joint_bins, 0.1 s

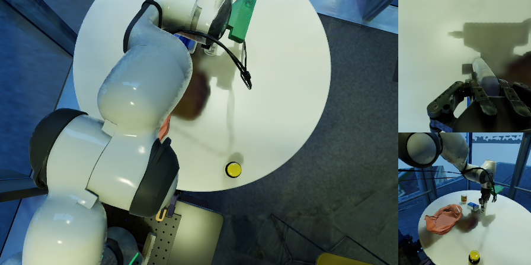R joints -12 50 7 -78 -6 127 -93, 731 -95 75, 0 0 -100, -100 1 0, 32. Camera 315 -186 921, 14 4 -99, 30 -95 0

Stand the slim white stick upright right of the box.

128 128 128 128 128 128 128 175
